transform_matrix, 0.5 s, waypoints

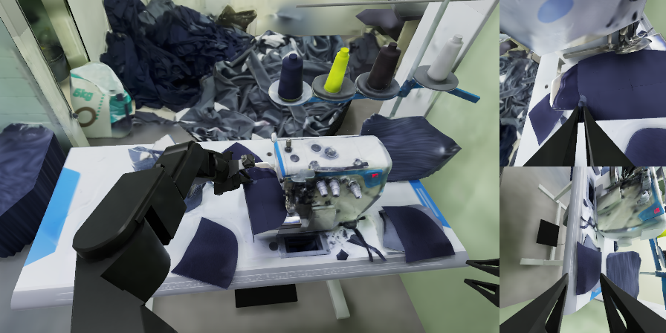R 328 -413 82, 63 61 -48, 58 4 81, 47. L 618 101 131, 22 -73 -64, -94 2 -34, 8. Camera 121 178 739, 66 -11 -74, -12 -99 5
right matrix: -0.518 0.579 0.630 0.328 0.791 0.043 0.610 -0.413 0.327 0.814 -0.480 0.082; gripper: 0.047
left matrix: -0.259 -0.940 0.221 0.618 -0.681 0.015 -0.732 0.101 0.685 -0.340 -0.644 0.131; gripper: 0.008

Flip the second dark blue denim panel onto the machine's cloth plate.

right matrix: -0.516 0.580 0.630 0.328 0.792 0.043 0.609 -0.413 0.326 0.814 -0.481 0.082; gripper: 0.048
left matrix: -0.265 -0.935 0.237 0.626 -0.686 0.011 -0.728 0.102 0.678 -0.355 -0.644 0.135; gripper: 0.000
